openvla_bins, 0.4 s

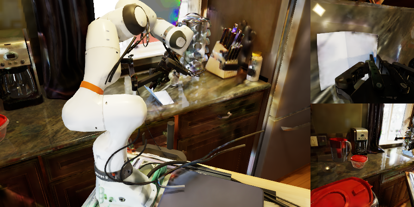R -15 -86 1410, -53 83 20, -76 -35 -55, 9. Camera 708, 0 -87 -49

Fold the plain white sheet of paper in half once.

142 124 132 128 128 128 0
